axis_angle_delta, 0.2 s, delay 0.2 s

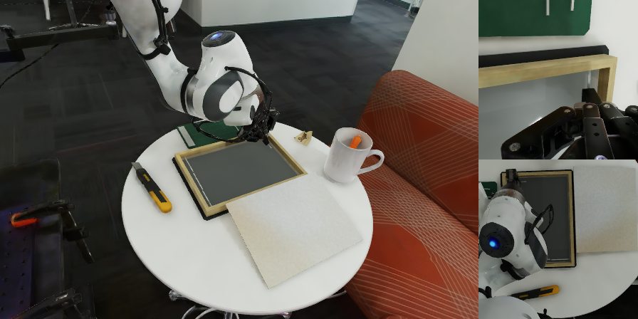R 723 164 24, 46 3 -89, 88 6 46, 1. Camera 326 -390 551, 37 64 -67, 90 -43 9

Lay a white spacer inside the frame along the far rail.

position: 0.0 0.0 0.0; rotation: 0.43 -0.10 -0.89 0.4; gripper: 0.0
